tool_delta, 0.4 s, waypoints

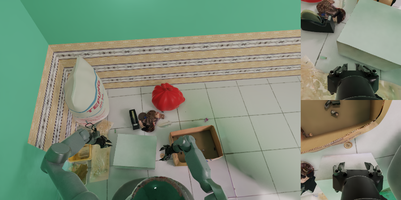R 75 1442 304, -54 84 -8, -5 -13 -99, 69. L -296 1451 389, 47 88 7, 30 -9 -95, 24. Camera 1528, 0 88 47, 100 0 0

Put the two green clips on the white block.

R500500500500500500498 L508460500521493450501
